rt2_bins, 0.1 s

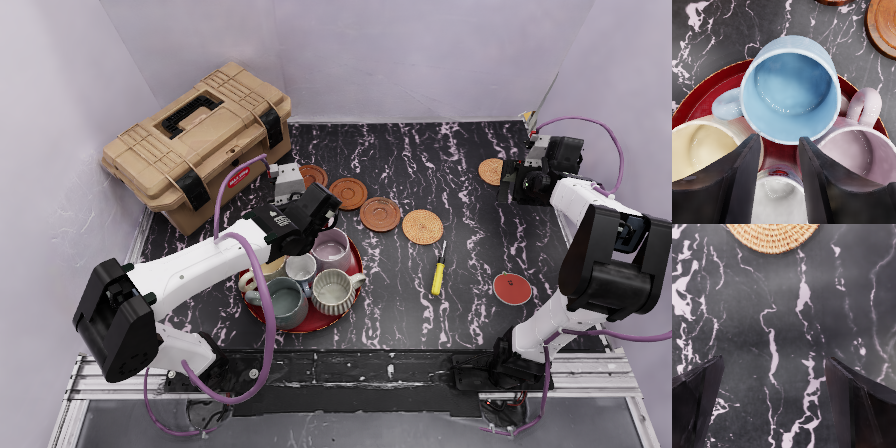R 409 -410 82, 65 -6 -75, -12 -99 -2, 75. L 291 134 150, 73 20 -65, 26 -97 0, 28. Camera -126 22 852, 51 2 -86, 0 -100 -3

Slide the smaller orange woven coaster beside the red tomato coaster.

0 139 126 128 128 129 125 47 128 128 128 128 128 128 179
